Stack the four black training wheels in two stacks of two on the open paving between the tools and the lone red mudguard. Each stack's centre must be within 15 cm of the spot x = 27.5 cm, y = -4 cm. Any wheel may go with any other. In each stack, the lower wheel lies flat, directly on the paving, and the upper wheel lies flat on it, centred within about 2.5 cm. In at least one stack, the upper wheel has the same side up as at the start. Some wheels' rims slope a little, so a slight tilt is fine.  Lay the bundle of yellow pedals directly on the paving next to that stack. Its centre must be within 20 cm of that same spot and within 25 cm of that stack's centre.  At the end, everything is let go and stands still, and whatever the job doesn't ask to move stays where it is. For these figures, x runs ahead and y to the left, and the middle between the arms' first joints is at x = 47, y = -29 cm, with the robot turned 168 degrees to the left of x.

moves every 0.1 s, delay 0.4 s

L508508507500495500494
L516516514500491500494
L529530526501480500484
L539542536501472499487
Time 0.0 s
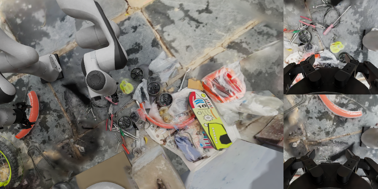C585 R339716237500600500470500595085e304632350 L460713273502600499470501596085e424630387

L544550544501464499475
L545553548501460498484
L542552548500457498469
L539550546501456497477
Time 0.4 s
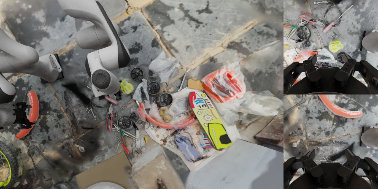C585 R339716237500600500470500595085e304632350 L466718277501600501456500590067e422630386

L536550544501456498482
L535550542502456498490
L535553542502456499500
L535555542503456499500
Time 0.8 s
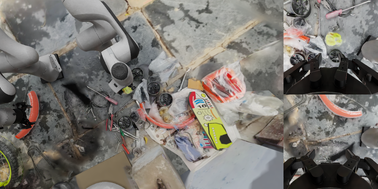C585 R339716237500600500470500595085e304632350 L480733290500600502423499564039e417630382

L534558542503457499500
L533561542503458500500
L527560537503464500500
L522558533503469501500
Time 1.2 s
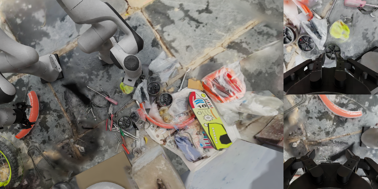C585 R339716237500600500470500595085e304632350 L490746303500600502403500523029e416628374

L514551524503477501500
L507545517503482501500
L503534510502489501500
L501525506502493501500
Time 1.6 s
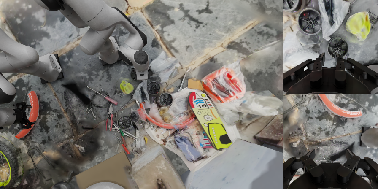C585 R339716237500600500470500595085e304632350 L500762314500600503401501483029e425623361

L501516503501497500500
L502509502
L503505501
L502503501
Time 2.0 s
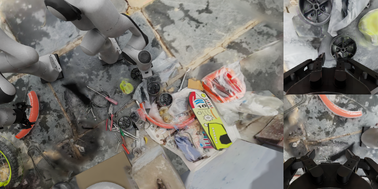C585 R339716237500600500470500595085e304632350 L501773318498600504405500469029e437622352

L502502502
L501502502
L501502501
hold
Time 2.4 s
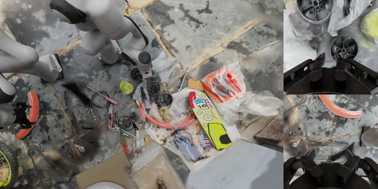C585 R339716237500600500470500595085e304632350 L501774318498600504405500469029e440622351

hold
hold
hold
hold
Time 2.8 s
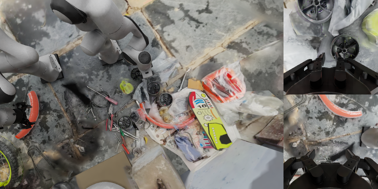C585 R339716237500600500470500595085e304632350 L501775318499600505405500468029e441622350

hold
L499507499
L498515498500499500500
L497522498
L496527499
L496527500
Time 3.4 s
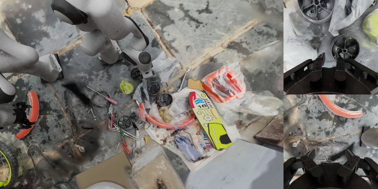C585 R339716237500600500470500595085e304632350 L502775318499600505405501468029e443622349

L498524501
L500518500
L501513500
L502508500
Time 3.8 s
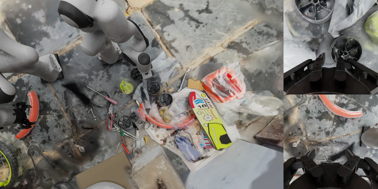C585 R339716237500600500470500595085e304632350 L501781318499600505405501467029e449623346

L502505500
L502503500
hold
L501501500500500500471
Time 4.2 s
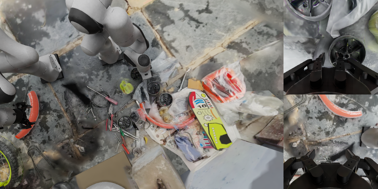C585 R339716237500600500470500595085e304632350 L500785318499600505405500467029e455625342

L501501501500500500471
L500501501500500500475
L500501501500500500484
L500501501500500500491
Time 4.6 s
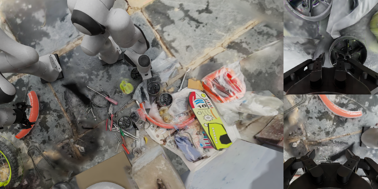C585 R339716237500600500470500595085e304632350 L500786318499600505405500467027e457626341

L500501501500500500491
L500501501500500500492
L500489501
L500477501
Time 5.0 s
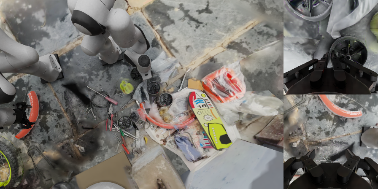C585 R339716237500600500470500595085e304632350 L501786318499600505405500467008e455625342

L500455497
L499433493
L484425473
L467426455
L445442440
L431459435
L421476439
